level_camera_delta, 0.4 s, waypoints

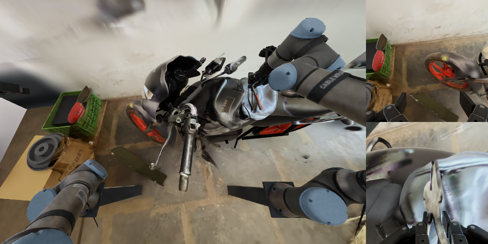R 375 530 480, -8 99 14, 99 9 -9, 28. L -608 333 292, -2 86 50, 100 1 2, 87. Camera 1567, -2 90 44, 100 2 0

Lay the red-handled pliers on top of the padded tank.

R501504500500500500472 L500500500500500500501
